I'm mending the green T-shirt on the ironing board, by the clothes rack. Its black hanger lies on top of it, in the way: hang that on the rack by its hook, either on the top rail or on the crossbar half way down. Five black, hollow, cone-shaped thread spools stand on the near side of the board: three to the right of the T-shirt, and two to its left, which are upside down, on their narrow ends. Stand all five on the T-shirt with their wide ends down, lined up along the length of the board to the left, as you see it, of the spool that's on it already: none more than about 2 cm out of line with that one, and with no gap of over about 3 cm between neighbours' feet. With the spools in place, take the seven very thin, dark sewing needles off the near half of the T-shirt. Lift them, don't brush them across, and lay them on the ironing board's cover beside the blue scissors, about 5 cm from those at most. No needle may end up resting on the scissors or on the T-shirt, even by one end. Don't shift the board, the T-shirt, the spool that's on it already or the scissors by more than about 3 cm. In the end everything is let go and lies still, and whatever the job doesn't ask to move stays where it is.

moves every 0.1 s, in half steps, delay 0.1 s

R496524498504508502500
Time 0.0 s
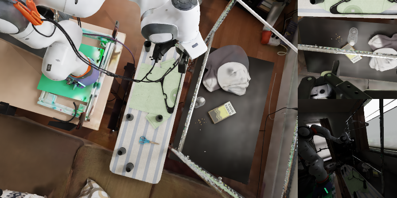C581 R545707319519597483528511595085e417613335

R492550496505516503500
R487576493509524505491
R488594491512528506491
R489600489514532505493
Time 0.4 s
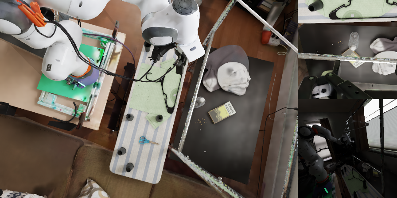C581 R542716319514598484535510593075e420613334

R494574492511524501500
R494574492511526501494
R492574493512528503494
R489586493514532505495
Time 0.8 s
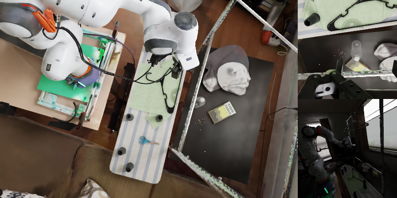C581 R541728318510599488547506588069e426614332

R492570493511526501500
R494576492511526501494
R493580491512528503494
R490590490514532505500
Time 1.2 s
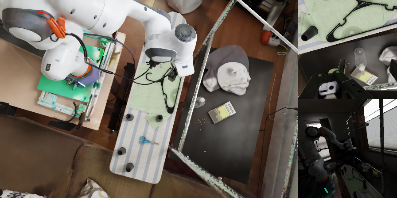C581 R539739317506600492557504582063e433615330

R494574492512526503500
R494576492512526503494
R492580493512528503495
R491588492512532503500
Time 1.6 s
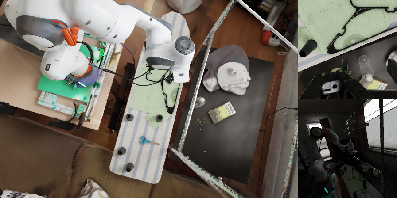C581 R536753316501600498568501573057e441617326

R492574493510526503500
R493578491510528503494
R493580491512530503494
R490588490514534505500
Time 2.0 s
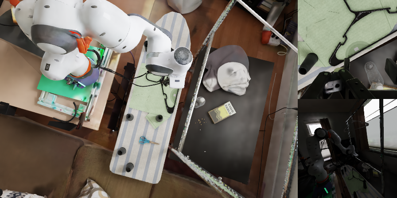C581 R535763315499600502576499565051e448620323

R493574491510526503500
R493578491510528503494
R494582492511530504494
R494590492514532505500
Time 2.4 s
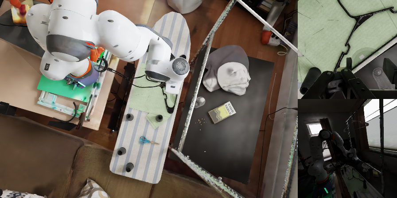C581 R532775314497600508584498555045e456624319

R498574491511526504500
R501578489511528504494
R504580489511530504494
R504590489511532504495
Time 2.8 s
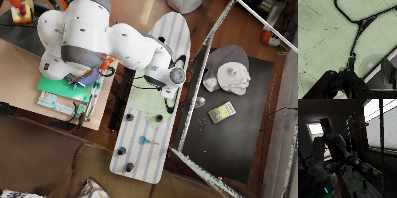C581 R529788313495599514591499542040e464631314

R505576491510526503500
R507576492510526503494
R508568494510526503495
R509562495510524503500
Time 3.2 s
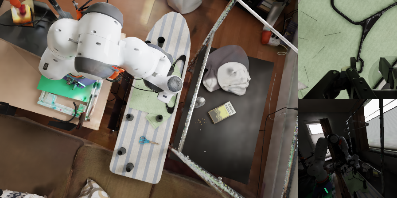C581 R527798312494598518595500532034e470637309

R510556497510522503500
R512548499508520501500
R514536499507516499500
R513528500504514499500
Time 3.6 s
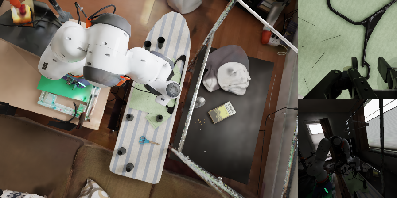C581 R526805311494597522597501525034e474642306

R513522500504512499500
R513520500504512499500
R512520499504512499500
R512522499504512499500
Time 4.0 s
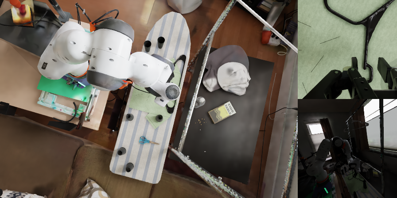C581 R526808311494597524598501521034e475645304

R509522498504512499500
R510516500504510499500
R513510500503508498500
R513504500502506499500
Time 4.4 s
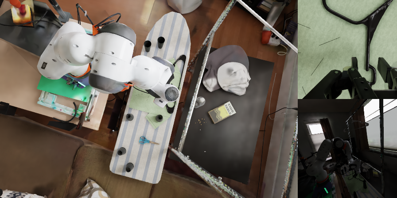C581 R526811311494597525598501519034e476647302

R513502500
R513500500
R511500501
R510500503
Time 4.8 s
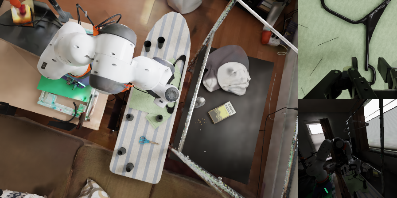C581 R527811311494597525598501518034e476647302

R506502501
hold
hold
hold
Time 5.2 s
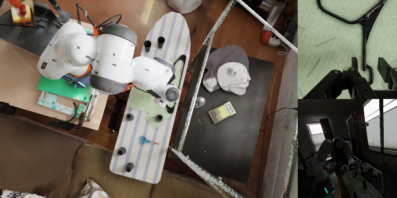C581 R527811311495597526599501517034e477648301

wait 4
R502518506
R501534512
R503540513
R503546513500498500500
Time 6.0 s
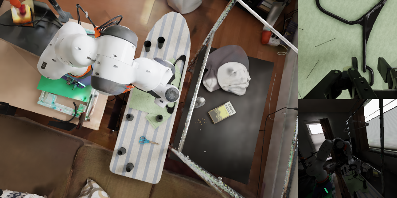C581 R527814312495596526599501516034e478650301

R504542512
R505536509
R503530508
R502526506
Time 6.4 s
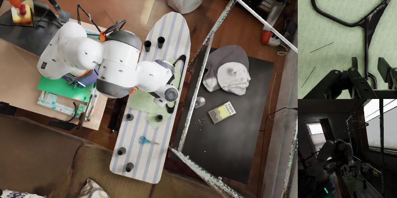C581 R527819314495596527599501515034e480654300

R502522506
R504520505
R502518503
R502518503
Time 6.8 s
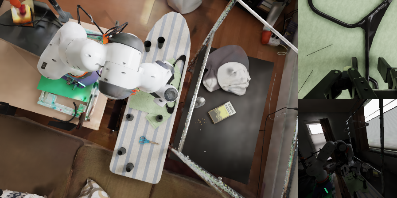C581 R527822314495596527599500515034e482657299

R501518502
R501514502497494500500
R500510500497494500500
R500508500497494500500
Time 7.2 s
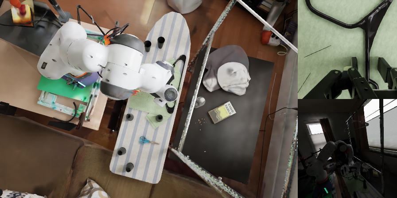C581 R528823315496596527599500515034e482658299

R500508500497494500500
R500508500497494500500
R500508500497494500500
R500508500497494500500
R499508498
R498508497
R498508497
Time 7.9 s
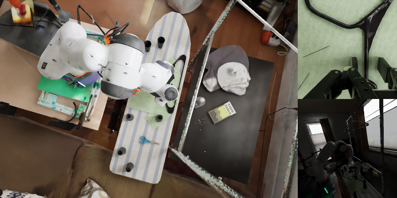C581 R528823315496596526599500516034e483658300

R498508497
R498508497
R498502497498498501486
R498498497498498501486
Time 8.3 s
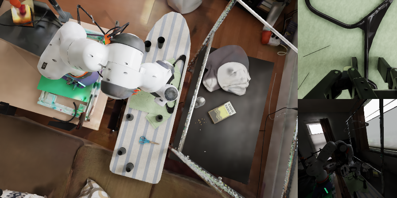C581 R528823315496596526599500517031e483658300

R496500498498498501469
R493498498498498501478
R493498498498498501480
R493500498498498501488
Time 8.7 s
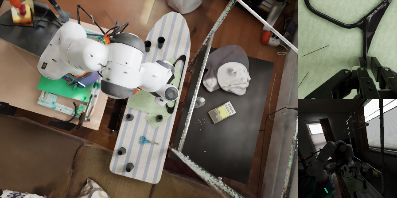C581 R528823315496596526599500517006e483658300

R493500498498498501494
R493500498498498501494
R493500498498498501494
R493500498
R493500498
R493500498
R493500498
R493476498
R493452498
R489422496
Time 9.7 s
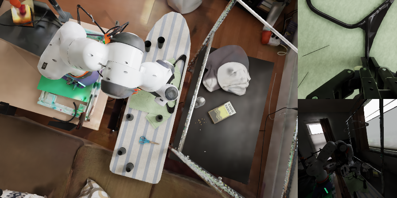C581 R529822315496597526598500517006e482656301

R483394495
R466360496
R452336497
R452364500
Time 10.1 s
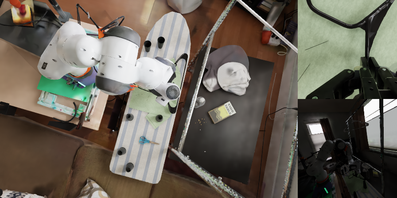C581 R530810314497597525598499519006e477648303

R442356497505506506494
R436350497508508507494
R435334492515516509494
R445366492512514509494
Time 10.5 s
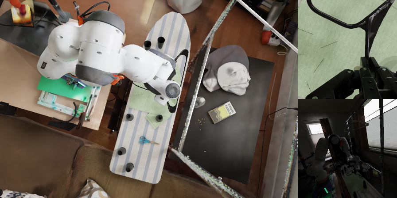C581 R526793313495596528599500517006e466634307

R449358490516516510494
R454356490523520513494
R460346491532526515494
R469342486536532517494
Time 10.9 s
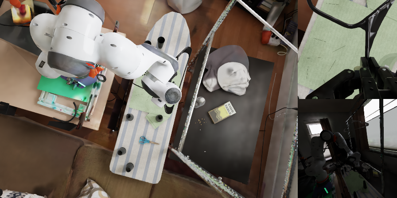C581 R522774311493592537600504507006e453625311

R478344484539534518494
R485350484539536518494
R488354484540536519494
R489358486542538521494
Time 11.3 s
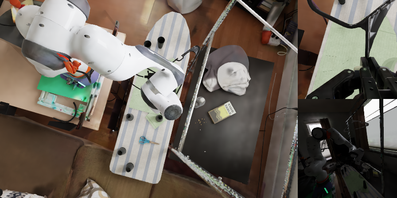C581 R521753308494583555599512493006e444620312

R492358486542538521494
R492358486542538521494
R493356488542536521494
R493354488542536521494
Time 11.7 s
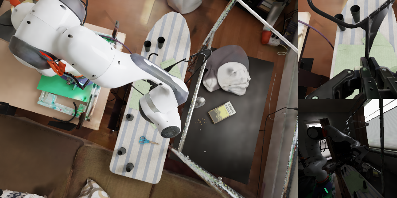C581 R520735306498570572595524480006e440619312

R495354487542536521494
R493352485540536522494
R493352485541536524494
R492352483541536524494
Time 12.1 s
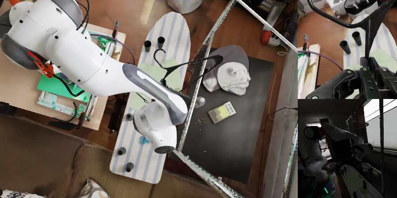C581 R521716303506554584588537470006e437618311

R492352483543536522494
R492352483542536521494
R490354485542536521494
R490352485540536522494
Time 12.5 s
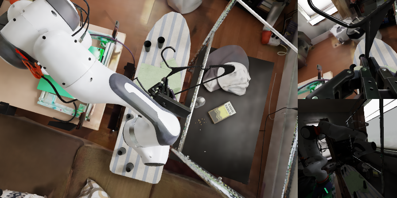C581 R522697300517537591578551464006e434617310

R489352486541534524494
R489352486543534522494
R487352487542534521494
R486354485542534521494
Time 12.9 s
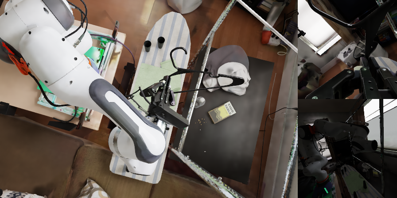C581 R523677296531520593566566464006e429616313

R483356488542534521494
R481356492543534522494
R479356496543534522494
R480348498543534522494
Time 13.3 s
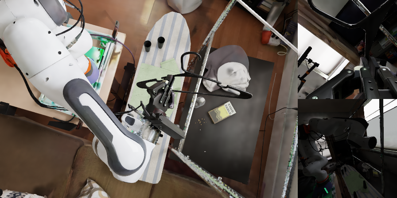C581 R524657292545506589554578468006e424614318

R479342499542534521494
R478336502538530519494
R481336502534528517494
R487338503527524515494
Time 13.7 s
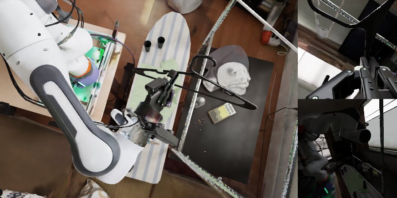C581 R523634289558494582543587476006e417613327

R491340505523520513494
R495340504516514510494
R500338503512508509494
R503336500508504507494
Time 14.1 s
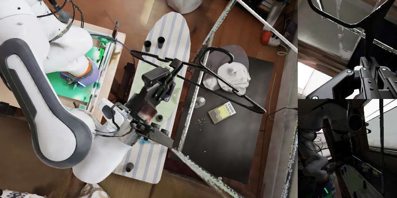C581 R523611289564489576538590480006e413613334

R507334499505502506494
R523340494
R539344492
R559384484
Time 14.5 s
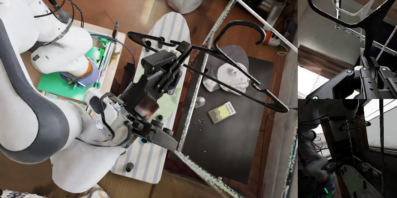C581 R525587289566489574537591480006e413613334

R568426480
R568460477
R561474480
R550476483
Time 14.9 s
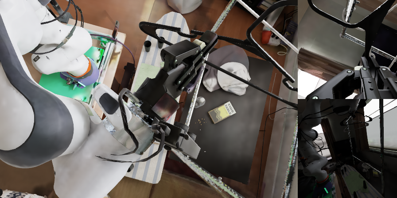C581 R534580287566490575536591480006e417613328

R533476490
R525476493
R519478495
R520480497
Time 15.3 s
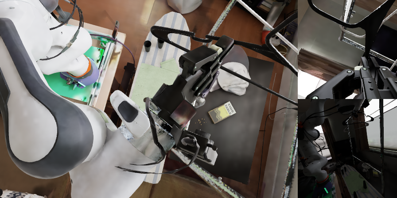C581 R538579285565490575536591481006e420613324

R520482497
R520482497
R519484498
R514484499
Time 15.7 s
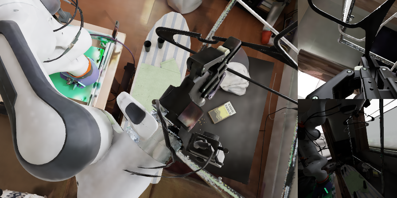C581 R541579284565490575536591480006e422614322

R508484501
R504482502
R501482502
R501482502
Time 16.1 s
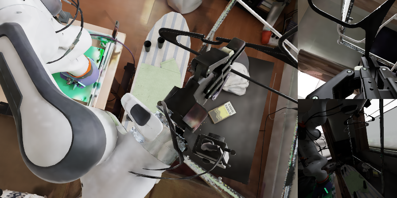C581 R542579284565490575536591480006e423614321

R501484502
R501486502
R500492500
R499496498
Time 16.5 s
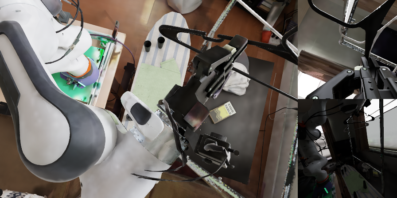C581 R542577284565490575535592482006e423614321

hold
hold
hold
hold
hold
